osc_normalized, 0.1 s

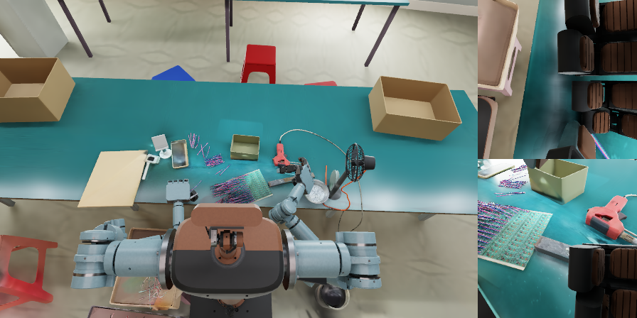R 468 -273 122, 31 75 -58, -46 65 61, 144, tips -79 -43 124, -125 -203 92, -100 -216 86, -14 -82 62, 5 -92 53. L 403 231 0, -2 2 -100, 87 49 -1, 0, tips -71 88 94, -66 99 99, -38 89 79, -12 82 62, 8 92 53. Camera -156 -18 1219, 53 -1 -85, 0 -100 2

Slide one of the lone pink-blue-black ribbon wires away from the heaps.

[0.000, 0.000, 0.000, 0.000, 0.000, 0.000, -1.00, 0.000, 0.000, 0.000, 0.000, 0.000, 0.000, 0.000, 0.000, 0.000, 0.000, 0.000, 0.000, 0.000, 0.000, 0.000, -0.013, 0.003, 0.000, -0.008, 0.008, 0.023, 1.00, 0.000, 0.000, 0.000, 0.000, 0.000, 0.000, 0.000, 0.000, 0.000, 0.000, 0.000, 0.000, 0.000, 0.000, 0.000]
